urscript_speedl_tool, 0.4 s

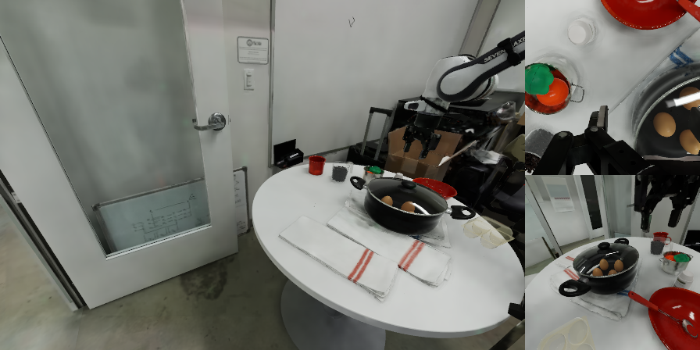R 606 310 779, -4 100 -1, 15 -1 -99, 72. Camera 516, 0 46 89, 100 -1 0

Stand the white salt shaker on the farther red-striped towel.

speedl(in_tool([0.078, -0.106, 0.028, 0.02, 0.05, 0.35]), a=5)
rq_move(36)
